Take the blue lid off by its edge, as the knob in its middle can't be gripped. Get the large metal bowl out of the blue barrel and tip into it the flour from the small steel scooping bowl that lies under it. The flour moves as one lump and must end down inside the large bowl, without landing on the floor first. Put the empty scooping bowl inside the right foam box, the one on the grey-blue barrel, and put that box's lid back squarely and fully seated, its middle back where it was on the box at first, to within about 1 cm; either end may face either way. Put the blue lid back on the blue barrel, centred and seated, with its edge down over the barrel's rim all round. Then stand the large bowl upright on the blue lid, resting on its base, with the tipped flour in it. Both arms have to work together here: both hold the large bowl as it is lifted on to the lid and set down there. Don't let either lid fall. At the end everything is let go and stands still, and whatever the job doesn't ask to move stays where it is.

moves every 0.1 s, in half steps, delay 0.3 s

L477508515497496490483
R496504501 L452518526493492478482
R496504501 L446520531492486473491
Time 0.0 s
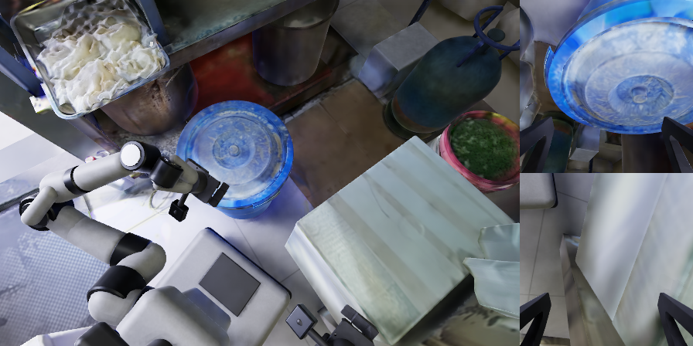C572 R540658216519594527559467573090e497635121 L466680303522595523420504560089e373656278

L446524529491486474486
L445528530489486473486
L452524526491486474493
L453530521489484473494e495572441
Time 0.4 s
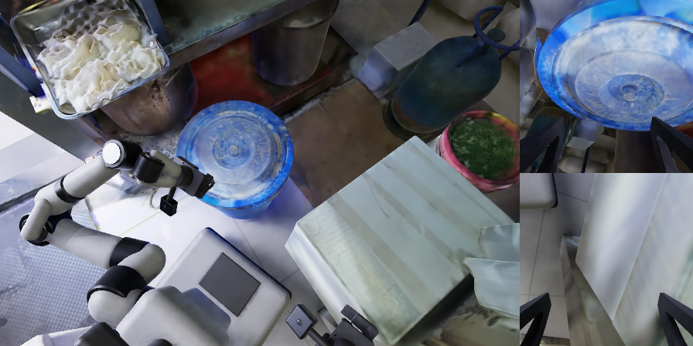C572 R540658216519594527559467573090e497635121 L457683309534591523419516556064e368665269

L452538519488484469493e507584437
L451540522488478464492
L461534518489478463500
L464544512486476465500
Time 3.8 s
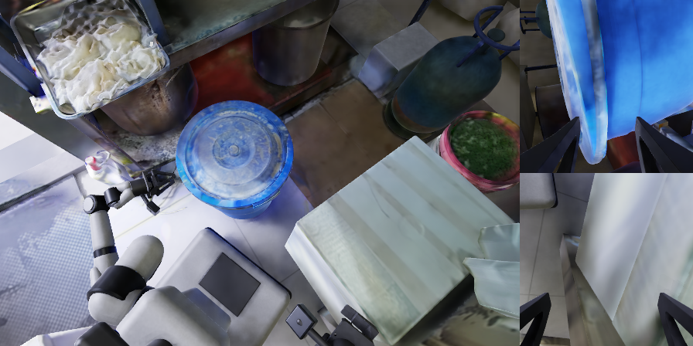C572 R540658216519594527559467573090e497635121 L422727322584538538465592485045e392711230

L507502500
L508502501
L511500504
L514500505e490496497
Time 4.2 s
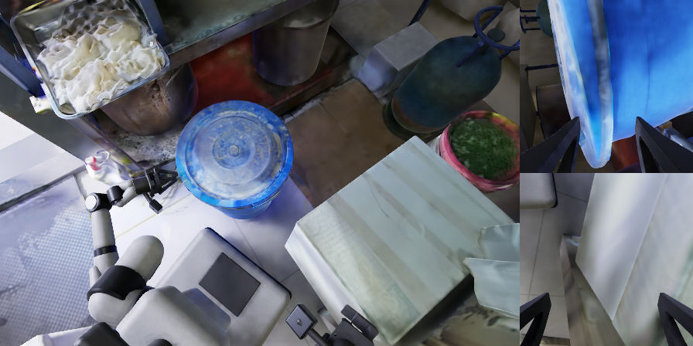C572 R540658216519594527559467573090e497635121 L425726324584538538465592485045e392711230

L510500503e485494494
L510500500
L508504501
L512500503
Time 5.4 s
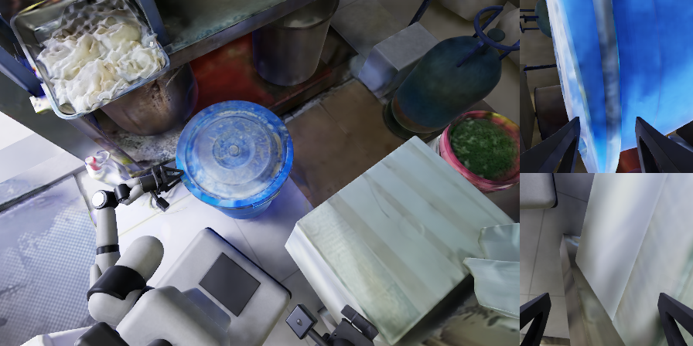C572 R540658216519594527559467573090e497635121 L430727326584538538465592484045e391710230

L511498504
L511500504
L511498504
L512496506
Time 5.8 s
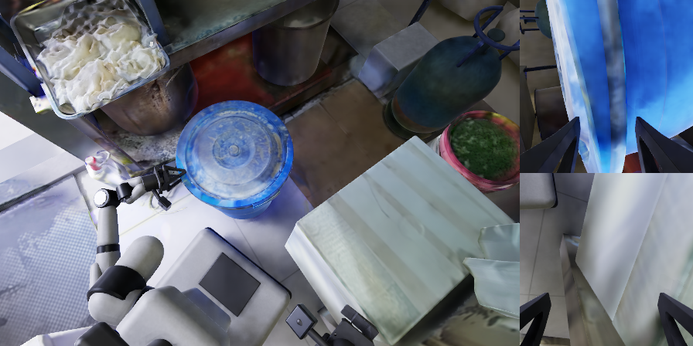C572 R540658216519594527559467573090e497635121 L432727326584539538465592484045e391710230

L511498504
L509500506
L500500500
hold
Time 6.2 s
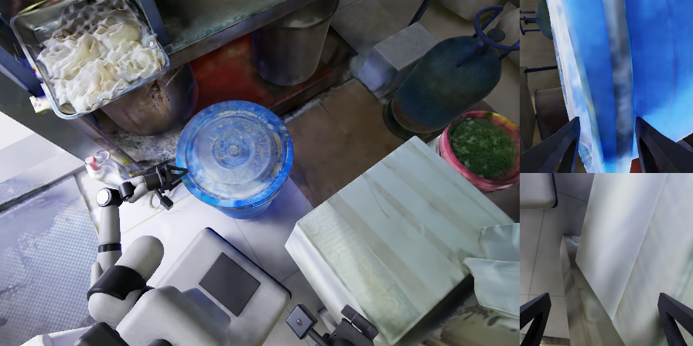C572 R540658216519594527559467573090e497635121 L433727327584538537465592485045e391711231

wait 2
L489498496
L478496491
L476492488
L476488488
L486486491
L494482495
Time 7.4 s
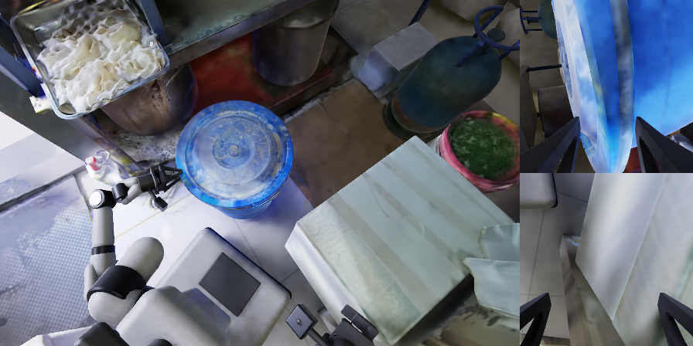C572 R540658216519594527559467573090e497635121 L429723325584539538465592484045e387708229

L515444503e496496505
L518448504e504502509
L531472514
L543494520
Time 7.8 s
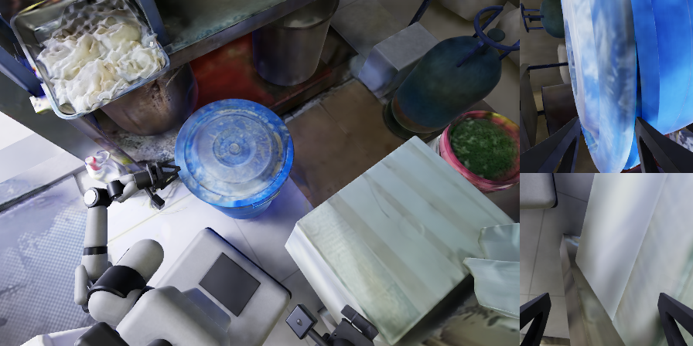C572 R540658216519594527559467573090e497635121 L430715325584540537464592483045e384706229

L550512522
L546508520
L534496514e536520518
L527492512e534518514
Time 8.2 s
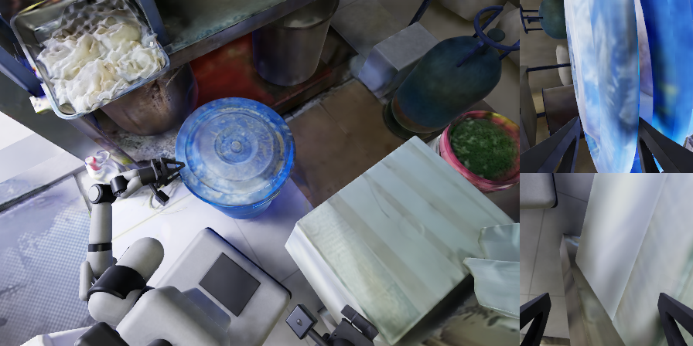C572 R540658216519594527559467573090e497635121 L436715328583541537463591483045e387708231

L527494512
L522494509
L511488504507500487500
L507482502512500476500
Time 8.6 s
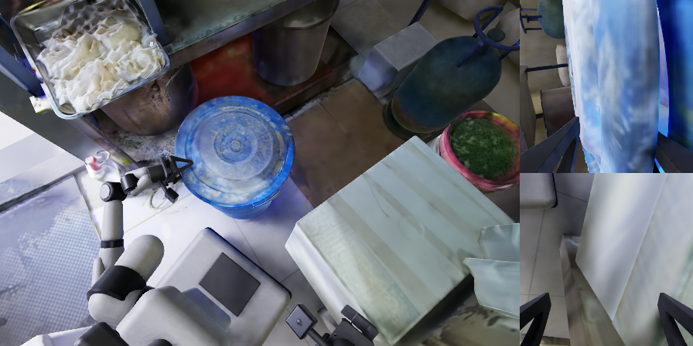C572 R540658216519594527559467573090e497635121 L441716331584540538464592483046e392711233

L504478502514502469500
L501480502514500472500
L501480502512500473495
L498486501512500473495
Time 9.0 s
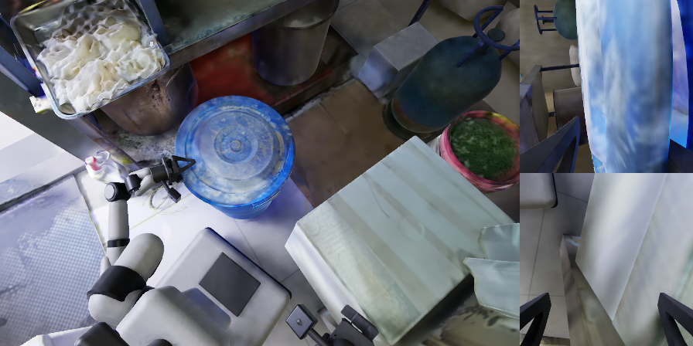C572 R540658216519594527559467573090e497635121 L442714331588528539475596490046e397713234

L498494504508500484487
L500502503502498493490e493498498
L501498502502500496477e480494493
L502502499502502499483
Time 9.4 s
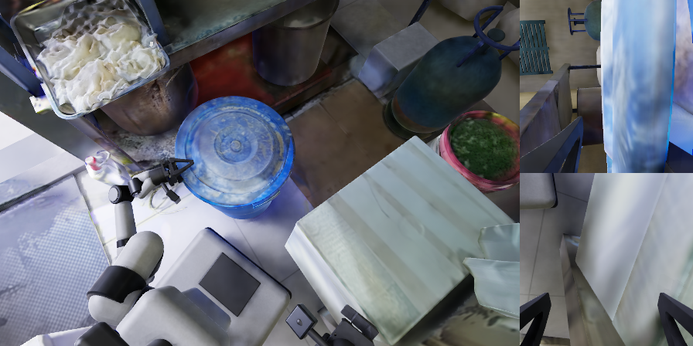C572 R540658216519594527559467573090e497635121 L442714331591513540488599495036e403715235

L502500499502500499479
L502496499502500496483
L500496500500500497483e492498499
L500494500502500499483e490498500
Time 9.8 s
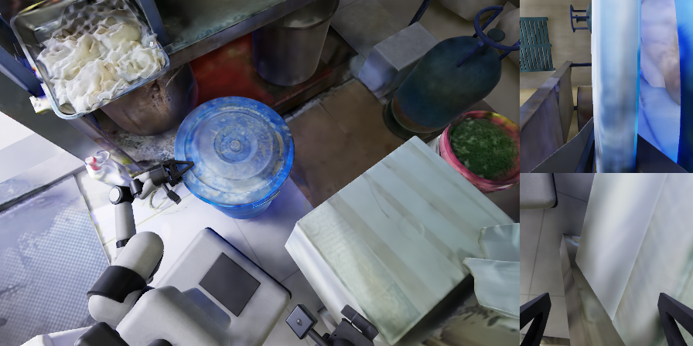C572 R540658216519594527559467573090e497635121 L442715331591512541489599496018e402715235

L501494502
L503492500
L503494500
L501494502
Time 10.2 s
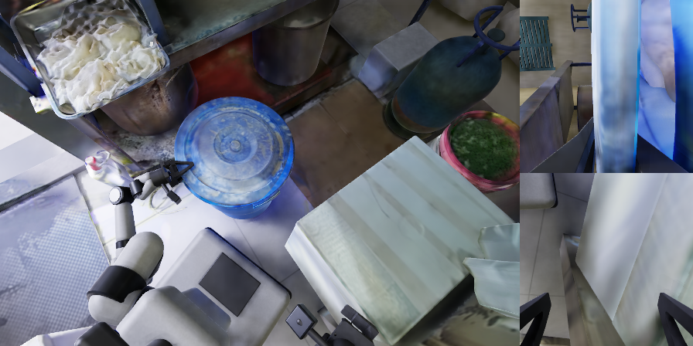C572 R540658216519594527559467573090e497635121 L442715331590511541490599496018e402715235

L500496500
hold
hold
hold
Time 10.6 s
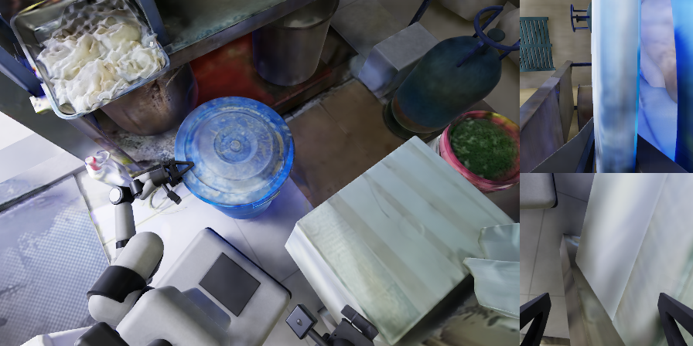C572 R540658216519594527559467573090e497635121 L442715331590511541490599496018e401715234

L501470502
L501442502
L516420501506504498490
L524418499512506499490
L546408500522506493490
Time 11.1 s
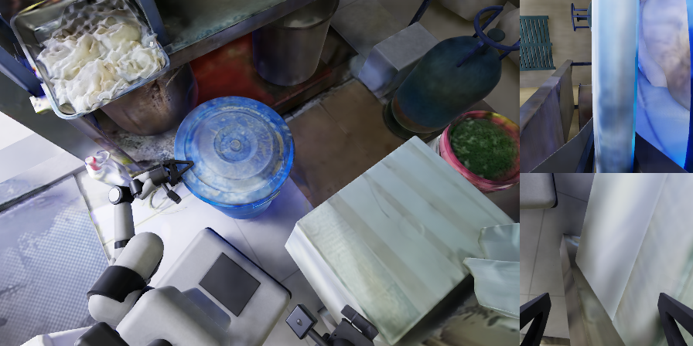C572 R540658216519594527559467573090e497635121 L443710332590511541490599495018e400714234

L562398505531508491490
L570392509534510489490
L569392508534510489490
L567394509533506490490
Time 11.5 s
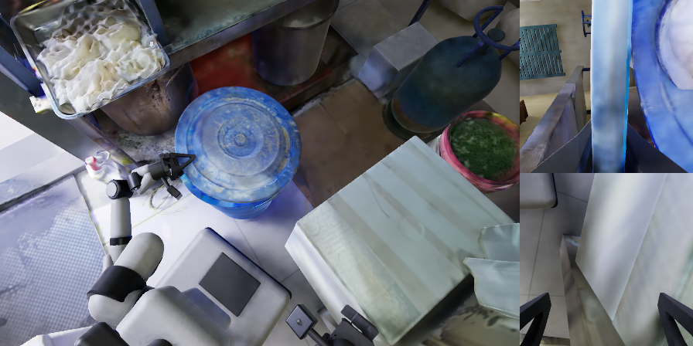C572 R540658216519594527559467573090e497635121 L450695332592506539489599509018e399714238

L566394510531506488490
L561392521526498488490
L554392531522490486490
L548394544515480486490
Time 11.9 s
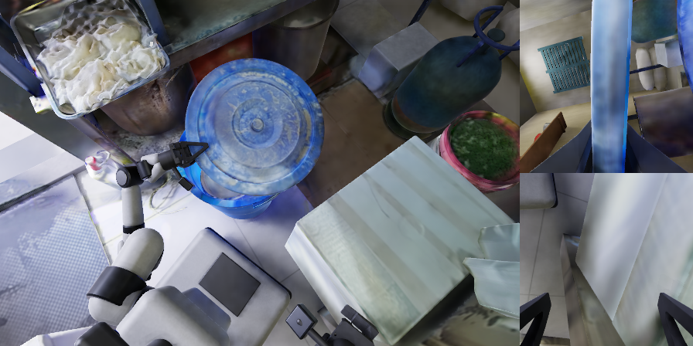C572 R540658216519594527559467573090e497635121 L464676334594495534494595530018e408715248

L546398550509476486490
L537402562503470485490
L535406569501470484490
L521426570497472487490
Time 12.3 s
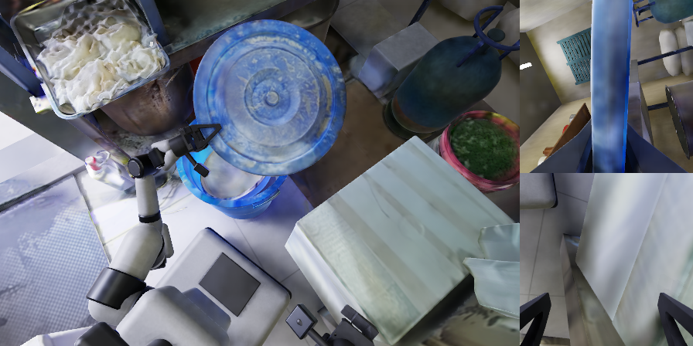C572 R540658216519594527559467573090e497635121 L475658343588485545496592539018e420714257

L511442564494476489490e568476536
L507456565493478490490e560474532
L505464572490480490490
L502464569491480492490
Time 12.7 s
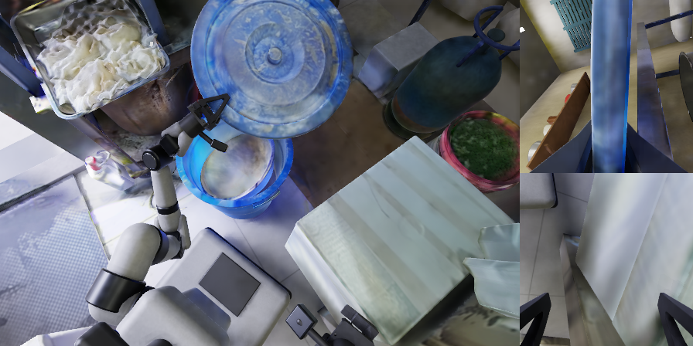C572 R540658216519594527559467573090e497635121 L479645356576480561495593536018e433711264

L502464569491480492490
L505472539495490494490
L505470539495490494490
L506468554494484495490
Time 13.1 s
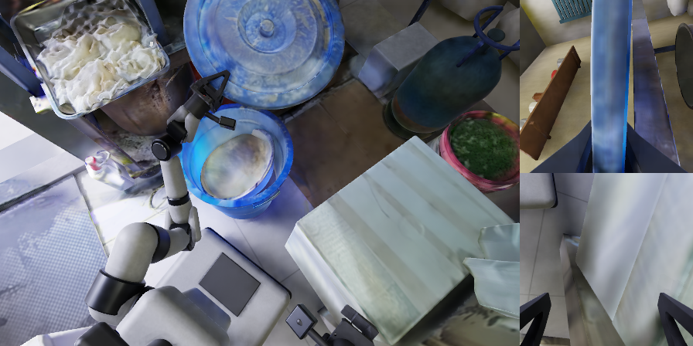C572 R540658216519594527559467573090e497635121 L479641371564482574494596528018e441706269

L503466570490478493490
L505470539495490494490
L505470536497490492490
L502474549495486494490
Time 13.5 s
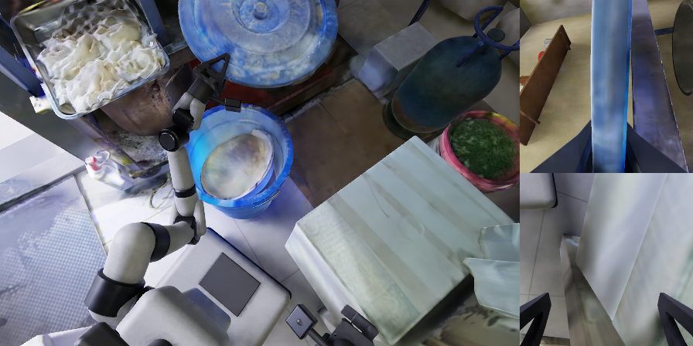C572 R540658216519594527559467573090e497635121 L478638383554486583494598521018e445702274

L500476556492484493490
L502474529498492494490
L499480516500494493490
L495492516498494494490
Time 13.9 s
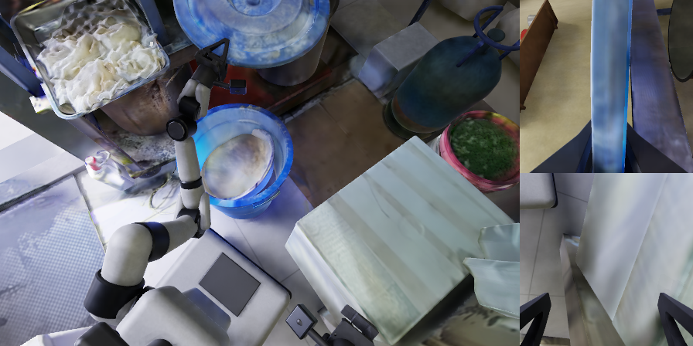C572 R540658216519594527559467573090e497635121 L478638392545490588496599514018e449697278

L493502518496494495490
L499496508
L498488504500498497490
L496490505499498496490
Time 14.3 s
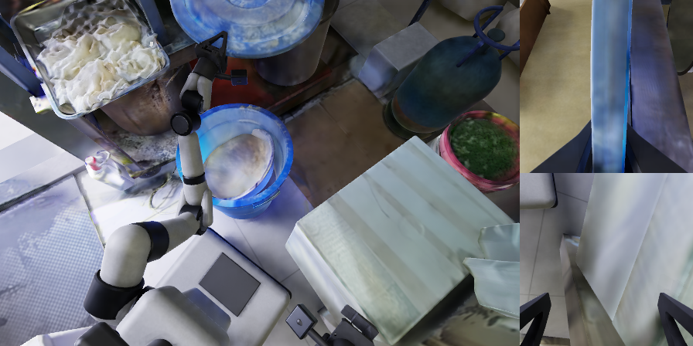C572 R540658216519594527559467573090e497635121 L477639396542491591498599510018e451694279

L496494505
L496496505500498497490
L496498505499496498490
L496500505
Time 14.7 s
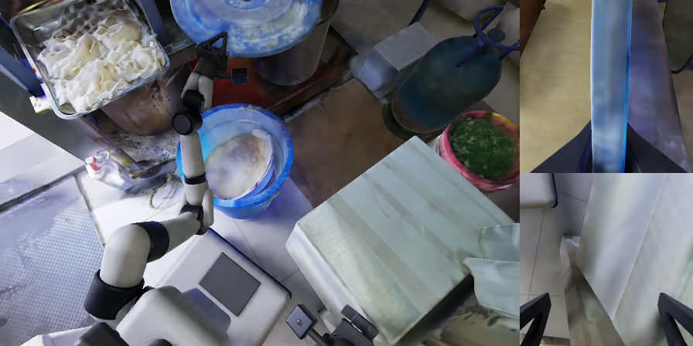C572 R540658216519594527559467573090e497635121 L476639397540492591500600509018e451694279

L496500505499498498490
L501498504
hold
hold
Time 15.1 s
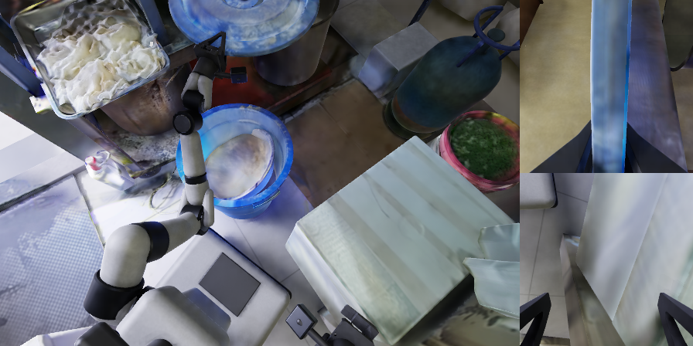C572 R540658216519594527559467573090e497635121 L475640398539492592501600508018e452694279

hold
hold
hold
hold
hold
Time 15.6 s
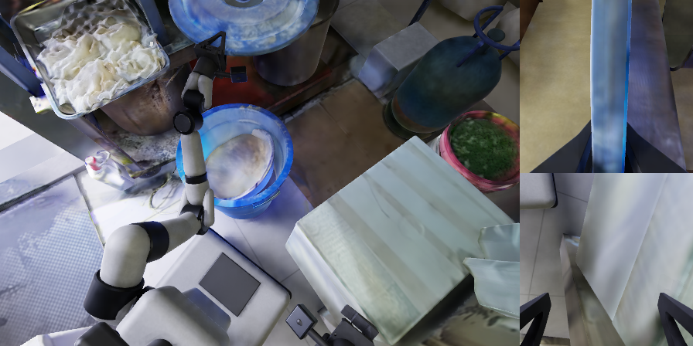C572 R540658216519594527559467573090e497635121 L475640398538492592502600508018e452694279

L500504500
L500508500
L499508498
L499514498
L500516500
L500518500
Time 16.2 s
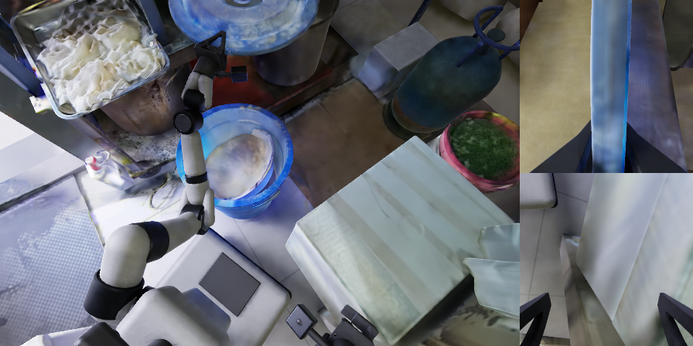C572 R540658216519594527559467573090e497635121 L475640398538492592502600508018e452694279

L500522500
L498528501
L498526501
L500526500
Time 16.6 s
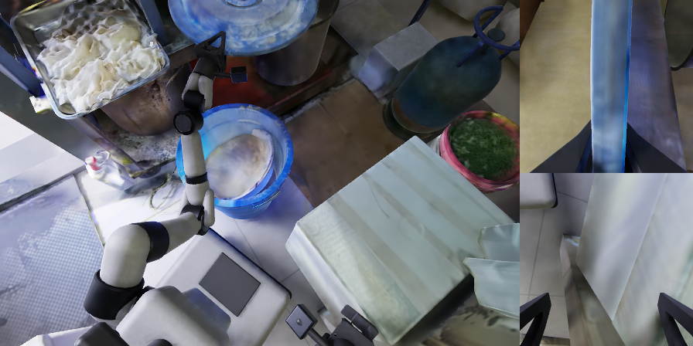C572 R540658216519594527559467573090e497635121 L475640398538491592502600509018e452694279

L500530500
L498530501
L500530503
L500530503
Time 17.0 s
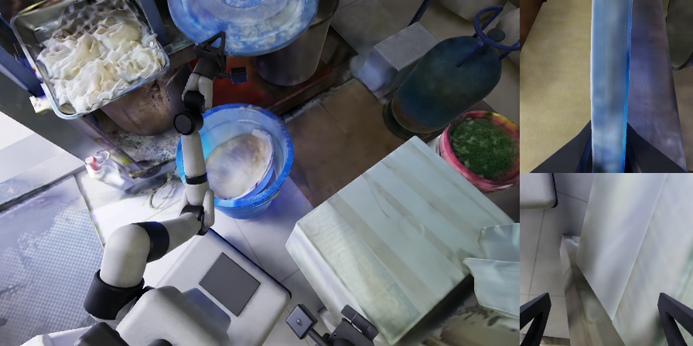C572 R540658216519594527559467573090e497635121 L475640398538489592502599510018e452694279

L500530503
L500530503
L501530502
L500500500500500500490
L500500500
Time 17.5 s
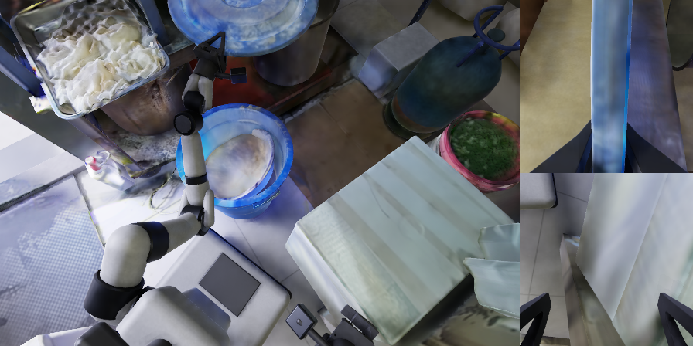C572 R540658216519594527559467573090e497635121 L475640398538489592502599511018e452694279

hold
L498508501
L498508501498500501514
L500508500498500501513
L500506500500500500512
hold
L498506501
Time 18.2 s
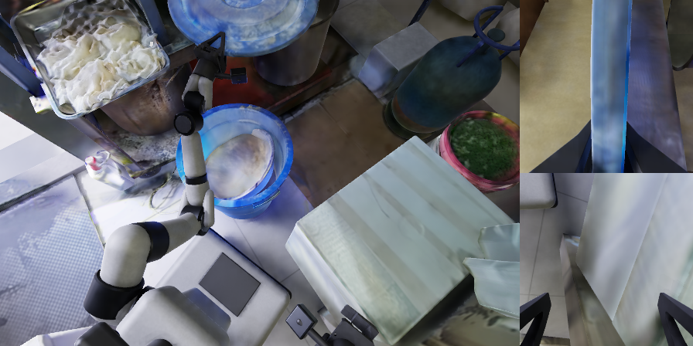C572 R540658216519594527559467573090e497635121 L475640398538489592502599511028e452694279

L501506502
L501504502
L500504500498500501522
L500504500498500501522
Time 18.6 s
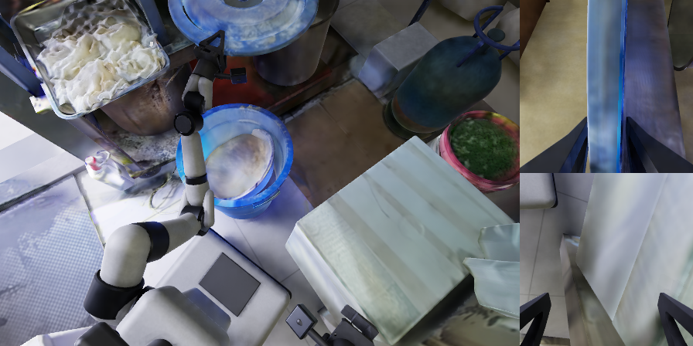C572 R540658216519594527559467573090e497635121 L475640398538488592503599512030e452694279

L497506492500500500521
L494506482500500500510
L484508459500500500506
L481510439
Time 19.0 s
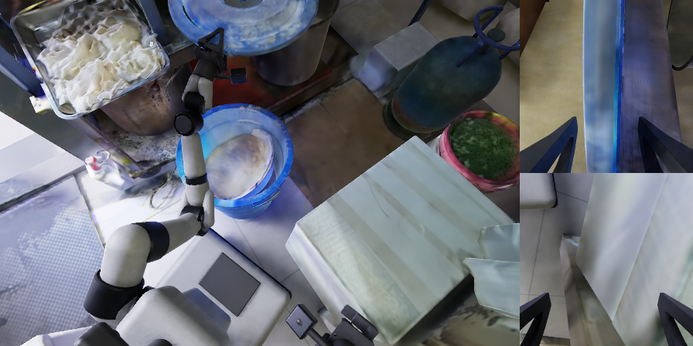C572 R540658216519594527559467573090e497635121 L474641398538488592503599511055e452696277

L481512439
L485524441497506502500
L485532438499508506500
L485532441499508506500
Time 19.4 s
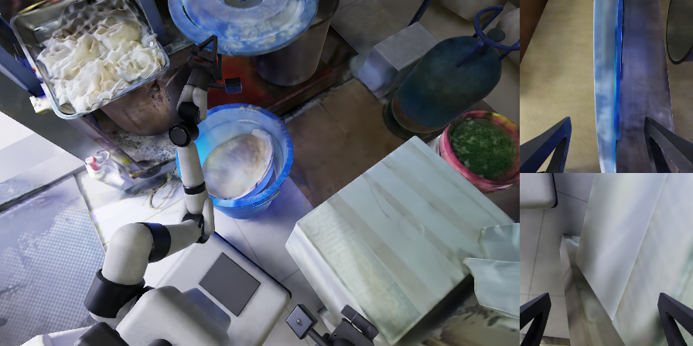C572 R540658216519594527559467573090e497635121 L470641388536488592502599513060e451701271

L494548449499514511495
L502556453501520517495
L500562457502518519500
L502560456503518520500
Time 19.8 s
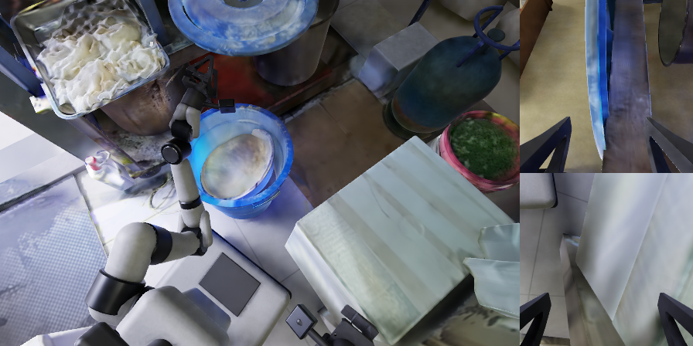C572 R540658216519594527559467573090e497635121 L468647376544489589499599513058e447708263

L504556452505520519500e437526470
L502554456505520519500e439522473
L503558455503520520493
L502556453503522520493
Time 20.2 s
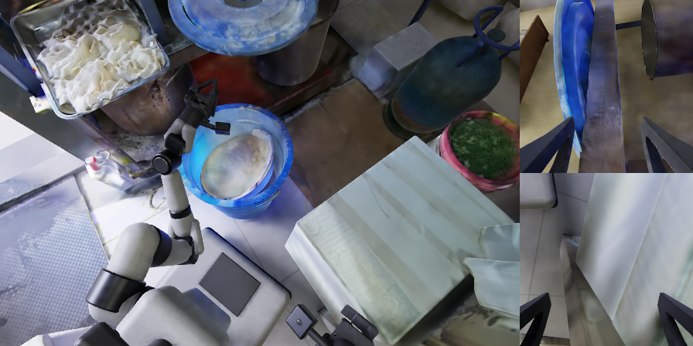C572 R540658216519594527559467573090e497635121 L468659368556494583488598515055e438713257

L502550456503520518500
L499550456503520520500
L500554450500524523500
L498542461499518518500
